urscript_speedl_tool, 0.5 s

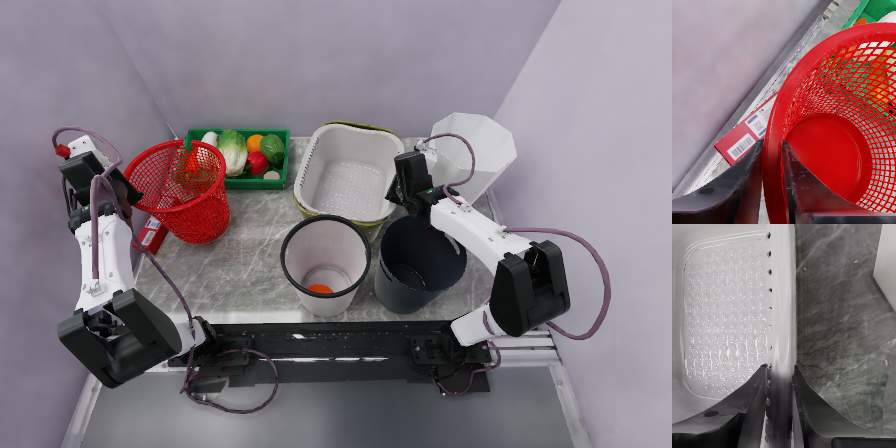R 182 695 524, 3 62 78, 94 25 -23, 20. L -504 614 452, -48 49 73, 80 -10 60, 16. Camera 864, 2 86 51, 100 -2 0

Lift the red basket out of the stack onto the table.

speedl(in_tool([0.000, 0.000, 0.000, 0.00, 0.00, 0.00]), a=5) # right
rq_move(255) # right
speedl(in_tool([-0.024, -0.004, 0.013, 0.00, 0.00, 0.00]), a=5) # left
rq_move(255) # left
